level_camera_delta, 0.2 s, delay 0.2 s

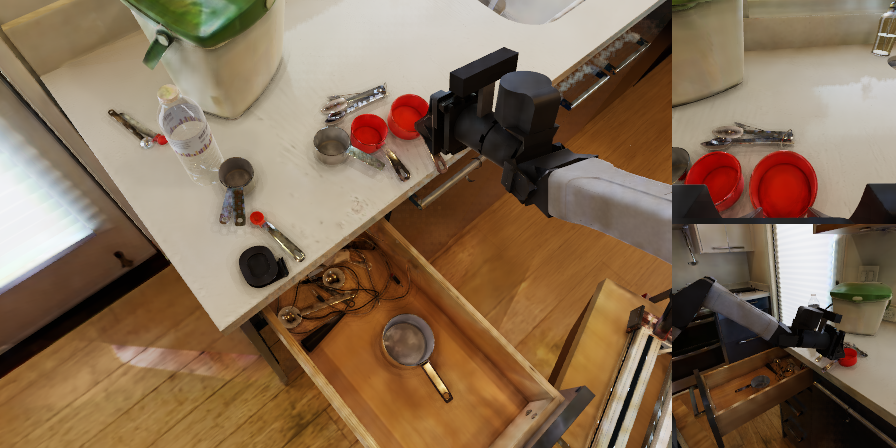R 163 557 470, -49 34 80, 85 1 52, 38. Camera 615, 1 89 45, 100 -1 0

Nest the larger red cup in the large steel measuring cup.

R504519489492500495499
